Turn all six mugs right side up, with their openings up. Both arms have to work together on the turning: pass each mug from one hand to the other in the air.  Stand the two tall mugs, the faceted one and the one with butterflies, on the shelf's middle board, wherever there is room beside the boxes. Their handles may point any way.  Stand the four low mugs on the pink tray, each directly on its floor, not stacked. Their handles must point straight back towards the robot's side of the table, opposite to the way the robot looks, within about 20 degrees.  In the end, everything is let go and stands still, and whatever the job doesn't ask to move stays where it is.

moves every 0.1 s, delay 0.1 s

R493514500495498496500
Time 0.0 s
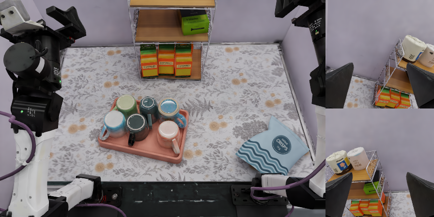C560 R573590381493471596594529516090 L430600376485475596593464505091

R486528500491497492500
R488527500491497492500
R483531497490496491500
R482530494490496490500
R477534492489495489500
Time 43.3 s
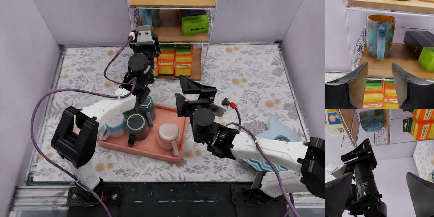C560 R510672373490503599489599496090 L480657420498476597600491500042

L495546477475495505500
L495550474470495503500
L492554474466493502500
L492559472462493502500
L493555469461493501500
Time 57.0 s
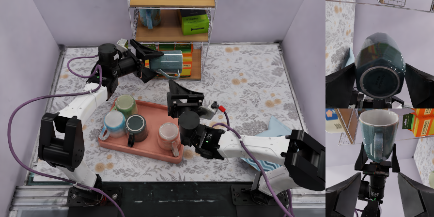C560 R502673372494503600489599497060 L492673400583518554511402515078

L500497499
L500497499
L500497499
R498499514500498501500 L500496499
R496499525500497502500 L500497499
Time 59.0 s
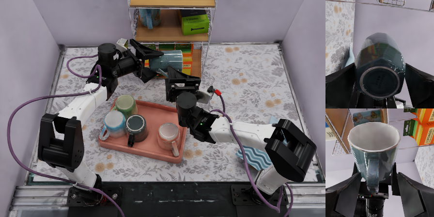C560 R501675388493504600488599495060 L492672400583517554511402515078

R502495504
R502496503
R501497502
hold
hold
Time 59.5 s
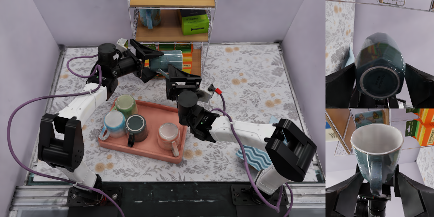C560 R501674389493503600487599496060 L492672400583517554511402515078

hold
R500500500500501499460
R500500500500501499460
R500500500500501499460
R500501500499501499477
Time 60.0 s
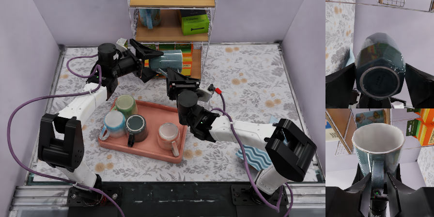C560 R501673389493503600487599496020 L492672400582517554511402514078

R500501499499500500483
R500502499499500499488 L500502499497501499490
R501503499499500499488 L500502499497501499490
R501502499499500499488 L500502498497501499490
R501502500 L501502498497501499490
R501502500 L501502498497501499490
R501502499 L501502498497501499490
R500503499 L501502498
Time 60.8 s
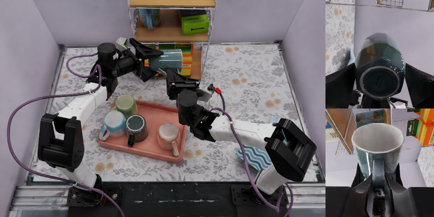C560 R501673389493503600487599496013 L492672400582517555512401512078

R501502499 L501502498
R501502500 L501502498
R501502500 L501501498
R501502499
hold
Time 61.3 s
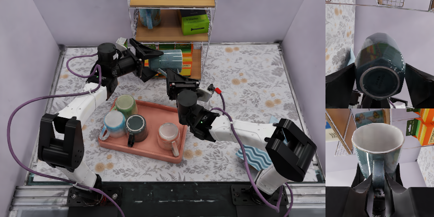C560 R501673389493503600487599496013 L492672400582517554512402513078

hold
hold
hold
hold
L500500499500501499514
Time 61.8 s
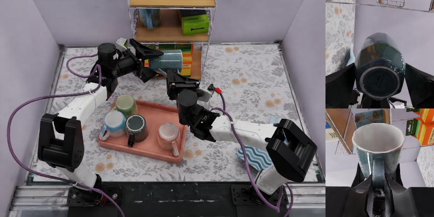C560 R501673389493504600487599496013 L492672400582518554512402514078

L499500499500501499513
R502500502502503493490 L488500495500503500513
R503496503504505488490 L476501493503504503500
R503494505505506483490 L463500493505503504500
R504492506506508480490 L452498496507500505500
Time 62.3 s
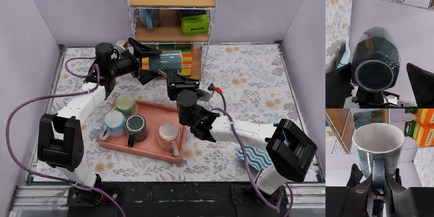C560 R501674389494504600493600496013 L490671398586517548507402521091

R502487506507507481490 L449497498508498506500
R501483506507507482490 L448495501509495506500
R498474505509505486490 L451498503509495507500
R497465505510505490490 L454502506507494508500
R495459504511504497490 L465507506506495508500
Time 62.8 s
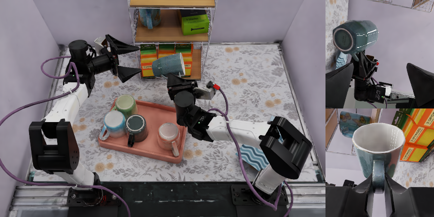C560 R503681391501505600526596494013 L471665397586513549504402519091

R494455504513504496490 L479511505505495508500
R494454504514504493490 L491515503505497508500
R493453505515504489490 L495517504504497508500
R493452506515505488490 L495517505504496509500
R493451505516505487490 L495517506504495509500
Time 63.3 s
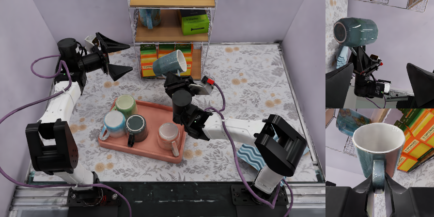C560 R503680393505501600549587497013 L466663397586512549503402518091

R493451505516504486490 L494516507505495509500
R494451504516504486490 L494515507505494508500
R494452504515504485490 L495512507505495507500
R494452503516505485490 L496509506505496506500
R494453503516504485490 L497507503504498505500
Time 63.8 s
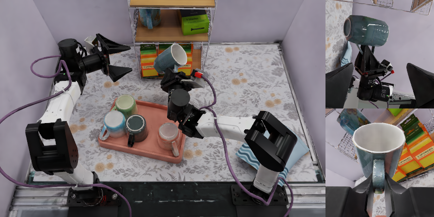C560 R502677395508491599574567500013 L465666398584515551507402518091

R493454502516504484490 L498505501504499503500
R493454502516503483490 L499503500503500502500
R493453501516503483490
R492454501516502483490
R492454500516501483490
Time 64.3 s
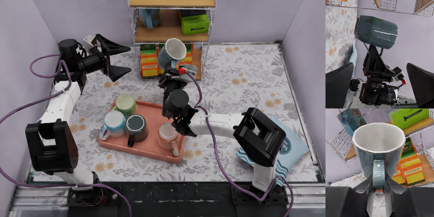C560 R501674398510482598592539498013 L465667399583517553511402514091

R490456500516500482490
R489456501516499482490
R488457501517499482490
R488459502516499483490 L500498499
R489461503515499484490 L500498499
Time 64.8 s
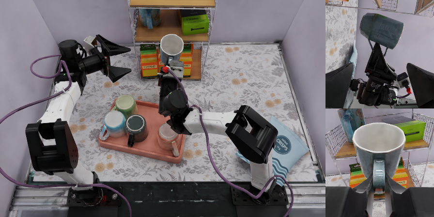C560 R500672400508475596599509494013 L464668399583517553511402514091

R491462501514498491490 L500498499
R492462499513496498490
R492463497512495503490
R492463497512494506490
R492464497512494507490
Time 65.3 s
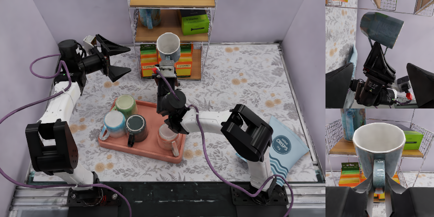C560 R499671400506472596599491492013 L464667399583517554511402513091

R492463497512494508490
R493466497511494508490
R495475497509495506490
R497487498506496503490
R498495499503498502490
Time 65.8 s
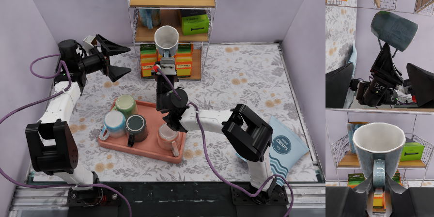C560 R497663400503464593600498495013 L464667399583516553511402514091

R499499499
hold
R500503501
R500503501
R500503501
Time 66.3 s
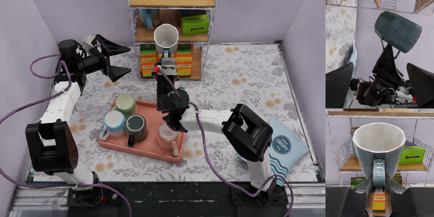C560 R497661400503461592600499497013 L464667399583516553511402514091

R500503501
R500503501
R500503501
R500503501
R500503501
R499506512498498500490
R499509523497497500490
R503507533497497502490
R507503536498498504490
R505504529499498504490
R500505521501497504490
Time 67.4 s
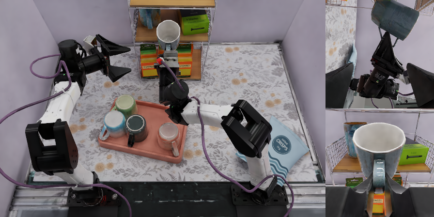C560 R500664409503464593600499496013 L464667399583516553511402514091

R497509516501498503490
R496511515500498503490
R496506517495499502490
R497505520488499500490
R499504525484500499490
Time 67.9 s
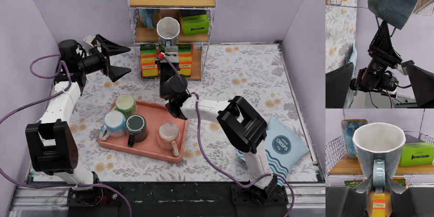C560 R499667416502465594600501498013 L464667399583516553511402514091

R501504526482500498490
R504504525481501498490
R506504525480501498490
R506504525481502499490
R506503524482502500490
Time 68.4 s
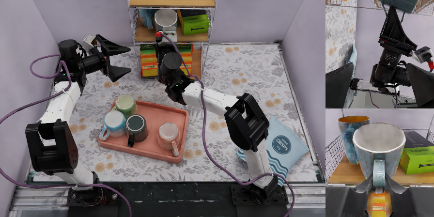C560 R498663426500481598600499499013 L464667399583516553511402514091

R505505517487502501490
R504502517488502501490
R506497519489503501490
R505496516493504502490
R509500509496504503490
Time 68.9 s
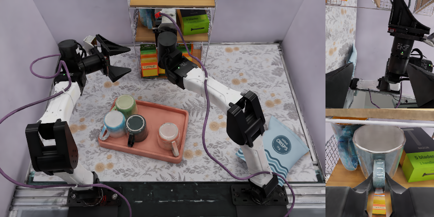C560 R497661434499495600600498500013 L464667399583516553511402514091

R510507501498505503490
R508508499499505503490
R507508499500504502490
R507509499500504502490
R508508499499505502490
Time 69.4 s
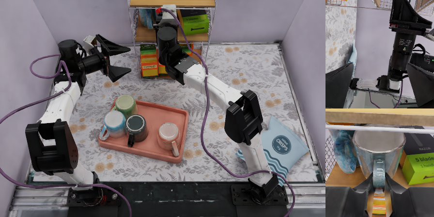C560 R498662436500498600600499500013 L464667399583516553511402514091

R507508498499504501490
R508508498499504501490
R508508498499505501490
R508508498498505501490
R508508498498504500490
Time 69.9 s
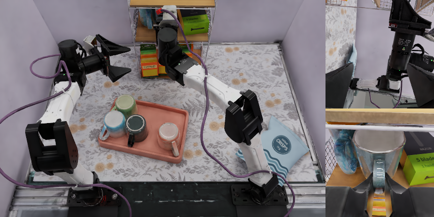C560 R498662436500496600600500500013 L464667399583516553511402514091

R507508498497504499490
R507508498497503499490
R506508498497503498490
R506508499497503497490
R504508499497502497490
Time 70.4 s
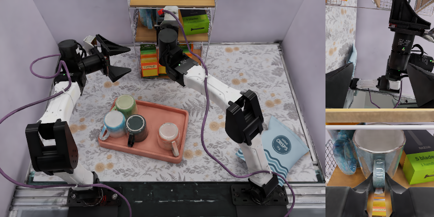C560 R498662436501496600600503499013 L464667399583516553511402514091

R503508500497502497490
R503508500497502497490
R503508500497502497490
R502507500497501497490
R501507500498501497490
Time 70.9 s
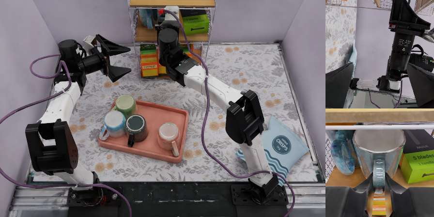C560 R499662435502496600600503498013 L464667399583516553511402514091

R500507501498501497490
R500507501498500498490
R500506501
R500506501
R499505501
R499505501
R499505501
R499505501
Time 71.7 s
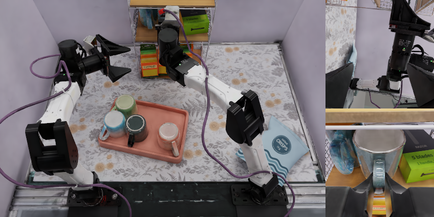C560 R500662435503497600600503497013 L464667399583516553511402514091

R499505501
R499505501
R499505501
R499505501
R499505501
R499504500499500499530 L499510495498498506500
R499504499500500499530 L499520491496496513500
R499502498500500499527 L498526484495494521500
R496484498506499505500 L499526479496493526500
R494465487511498509500 L499525475497493530500
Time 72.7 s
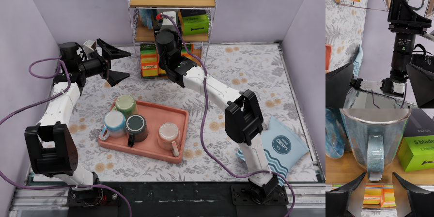C560 R501673435505508600600492495041 L463673397579528555519404520091

R492456476514497512500 L501525473497494532500
R492454463514494516500 L499526475497495530500
R490450452514491520500 L497526479497495527500
R489439463516492522500 L495520487498496520500
R489426480519494525500 L495513493499497513500
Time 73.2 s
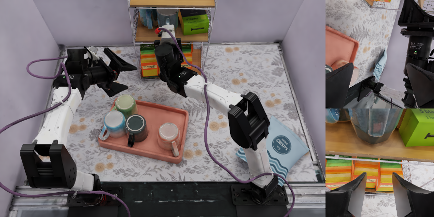C560 R502682425504514599599486498041 L464680387563552558546415526091

R490422494520496525500 L496508497500499508500
R491432483518494526500 L498508494500499511500
R490438475516487529500 L499513487499497517500
R489440468515481534500 L500517479498495523500
R485432476516482533500 L500512483499496519500
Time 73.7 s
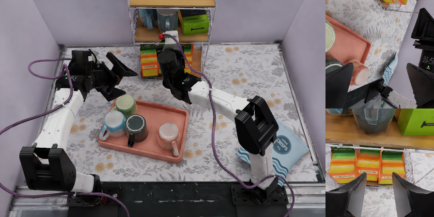C560 R503682418500515599600492501041 L464684384553562558557423530091

R482427487518486531500 L496509490500497513500
R481428496518490526500 L492509498499497508500
R486439490516486528500 L493516493498496514500
R490445482514481532500 L495520485497496520500
R493446474513476537500 L497524478496495526500
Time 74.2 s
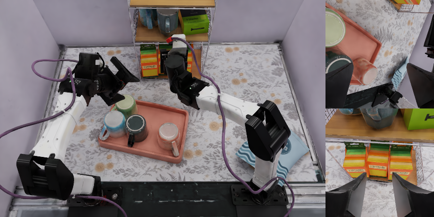C560 R502682413489515598599505511041 L464686380542569559566432533091

R494437473514474541500 L497525473496494528500
R489427481516479537500 L492520481497493522500
R483423488518484532500 L488516490498493515500
R479424494518488526500 L486512497498493509500
R481429494518490522500 L489511499498495506500
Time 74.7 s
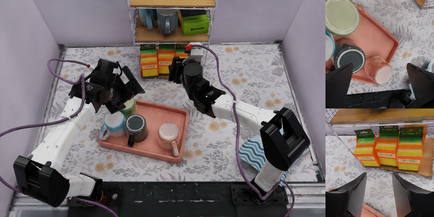C560 R505685407472516595594525523041 L466691373524578558579449535091

R488435487516486526500 L493516490497495512500
R492438479515481531500 L495521483496494519500
R497443473514477534500 L497526475495493525500
R499445473513476535500 L496528473495493527500
R497446472514474536500 L492530474495491529500
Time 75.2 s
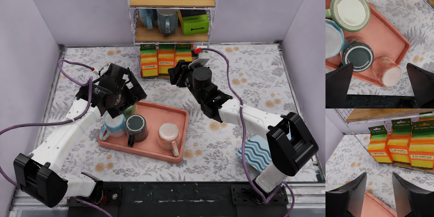C560 R506685401458512590585540534041 L466694368511581557584462538091

R494446469514473535500 L491532476494490530500
R495445467515473535500 L494533476494492530500
R495442467516474534500 L496530478495493528500
R494438472517479529500 L494519486498494521500
R496439473518480527500 L491508494500495514500
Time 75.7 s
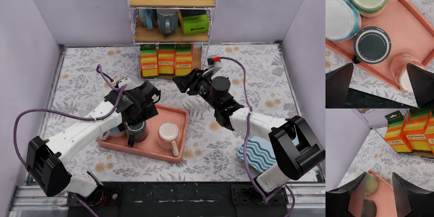C560 R508689394439503579562564545041 L469705358484584551590492542091

R498443474518481525500 L489500501502495508500
R502450475517483523500 L491497503502496506500
R502457479515485520500 L493497503502498505500
R499460481515487517500 L494497503502498505500
R499464483515489515500 L496499502501499504500
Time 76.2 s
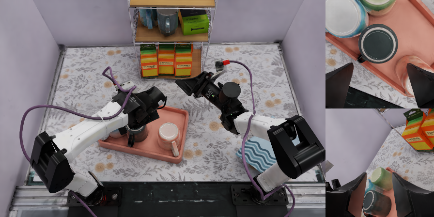C560 R509686389430491571543574552041 L468706357476583551589498545091

R500467484514490514500 L497500501500499503500
R502468486514491513500
R502468487514492513500
R501467488515493511500
R500465488516494510500
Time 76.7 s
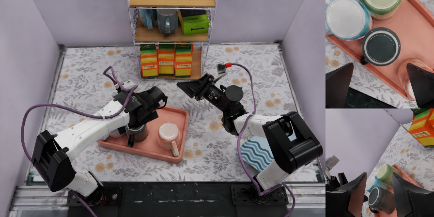C560 R510687387426487567534578553041 L467706357473582551589501546091

R499464489516495509500
R500464490516496508500
R500466491515497507500
R500467491515497507500
R501468492514497507500
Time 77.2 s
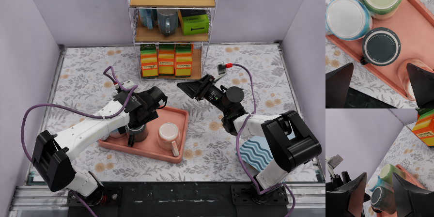C560 R510686386425484565530578555041 L467706357473582551589501546091

R501471493513498506500
R501475494512499505500
R501479496510500504500
R501483497508500503500
R501488498506500502500
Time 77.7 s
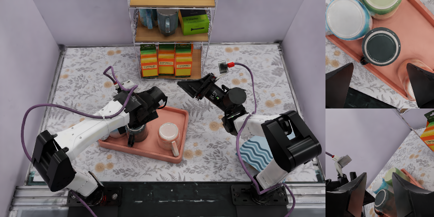C560 R510681385425476561526574561041 L467706357473582551589501546091

R501492499504500502500
R500495500
hold
hold
R500503502
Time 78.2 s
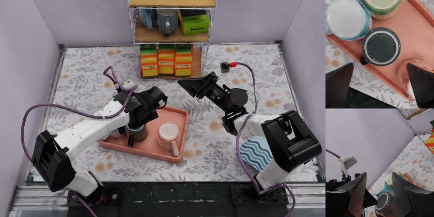C560 R510678384425471560524572565041 L467706357473582551589501546091

R500503502
R500503501
R500502501
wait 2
L505512504502501498500
L510524508503501497500
L508535506502501498500
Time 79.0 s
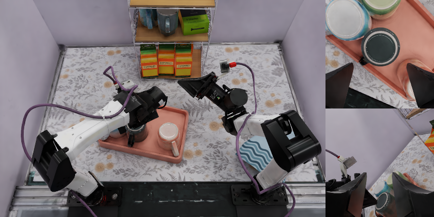C560 R510678384425471560524572565041 L467706358474581552589499546091

L503540502
L502536501
L499529503
L497523506500500500500
L495521506
